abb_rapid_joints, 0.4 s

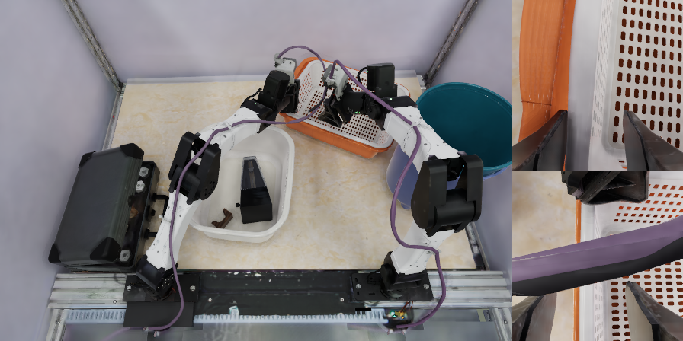R joints 8 100 80 -19 -41 -40, 453 -150 200, 48 74 -48, 87 -46 16, 42. L joints -34 140 118 -5 -7 -14, 566 -65 116, 79 -40 -46, -36 -92 17, 34. Camera -164 14 968, 48 3 -88, 0 -100 -4
T_ROB_R: MoveAbsJ [7.9,99.5,79.6,-19.3,-41.4,-40.1], vmax, fine, tool0;
T_ROB_R: g_MoveTo 41.7;
T_ROB_L: MoveAbsJ [-34.4,140.1,118.4,-5.5,-6.9,-14.4], vmax, fine, tool0;
T_ROB_L: g_MoveTo 34.1;

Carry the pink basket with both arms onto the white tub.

T_ROB_R: g_MoveTo 42.3;
T_ROB_L: MoveAbsJ [-34.3,139.9,118.0,-7.5,-6.9,-14.2], vmax, fine, tool0;
T_ROB_L: g_MoveTo 33.5;
